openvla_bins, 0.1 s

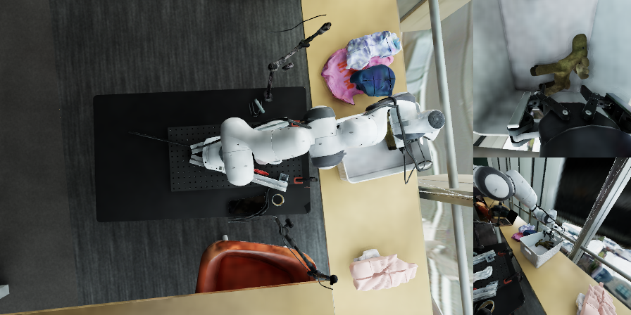R 736 -133 1914, 0 1 100, -25 -97 1, 88. Camera 2008, 1 -2 -100

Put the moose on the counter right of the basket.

130 127 135 128 128 128 255
